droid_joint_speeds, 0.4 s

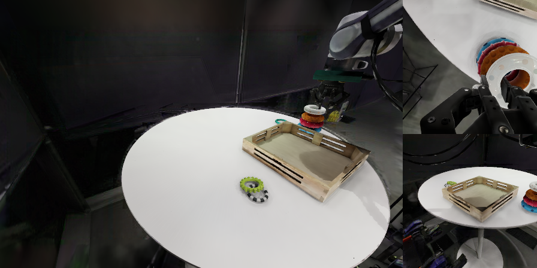R joints -14 22 -8 -104 1 127 51, 597 -233 107, -1 1 -100, 95 32 -1, 23. Camera 283 553 379, 77 -41 -49, -49 -87 -4

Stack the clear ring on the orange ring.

[0.02, 0.03, -0.02, -0.04, -0.02, 0.08, 0.02, 1.00]
